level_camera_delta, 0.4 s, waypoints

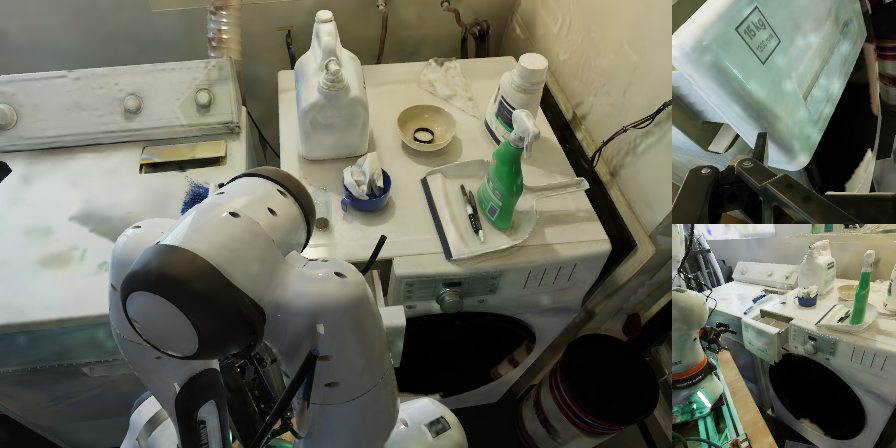R -94 942 342, 67 42 61, 45 42 -79, 88. Camera 979, -1 80 61, 100 1 0

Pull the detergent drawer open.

done
